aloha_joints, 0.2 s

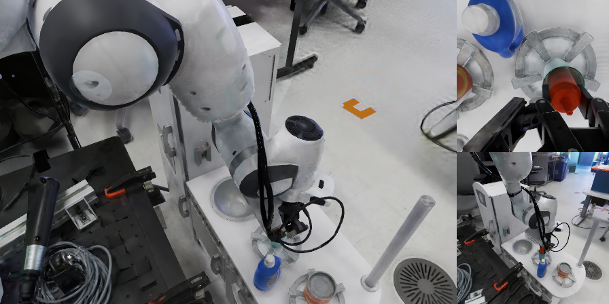R joints 3 64 -3 -96 6 160 -4, 613 0 96, 0 0 -100, 0 100 0, 33. Camera 300 -343 868, 29 60 -74, 90 -43 0
[0.054, 1.123, -0.058, -1.672, 0.104, 2.797, -0.067, 0.38]

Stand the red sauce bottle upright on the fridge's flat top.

[0.062, 1.020, -0.064, -1.769, 0.102, 2.788, -0.066, 0.00]
